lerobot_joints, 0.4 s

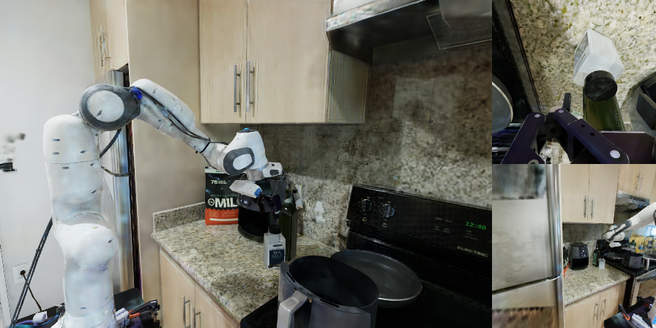R joints 9 -3 -15 -127 0 145 -8, 598 -62 229, 32 -2 -95, 0 100 -2, 77. Camera -32 -728 569, 60 78 -15, 79 -61 1
{"j1.pos": 9.3, "j2.pos": -3.0, "j3.pos": -15.5, "j4.pos": -127.5, "j5.pos": 0.4, "j6.pos": 144.6, "j7.pos": -8.2, "grip.pos": 88}

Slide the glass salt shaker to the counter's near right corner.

{"j1.pos": 9.8, "j2.pos": -2.2, "j3.pos": -15.6, "j4.pos": -126.6, "j5.pos": 2.5, "j6.pos": 145.8, "j7.pos": -9.1, "grip.pos": 88}
